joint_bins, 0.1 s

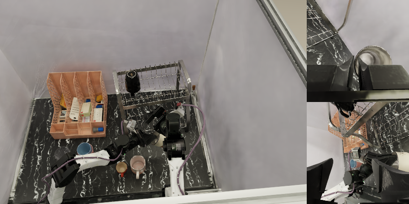R joints -1 62 94 -55 -19 49, 273 -228 426, 87 30 -38, -11 -63 -76, 89. L joints -60 116 78 36 -4 -49, 287 -235 231, 56 -83 -2, -54 -38 75, 6. Camera -320 -183 1419, 57 -5 -82, -8 -100 0

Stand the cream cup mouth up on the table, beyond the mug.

131 135 132 135 129 116 255 126 132 138 114 127 136 0
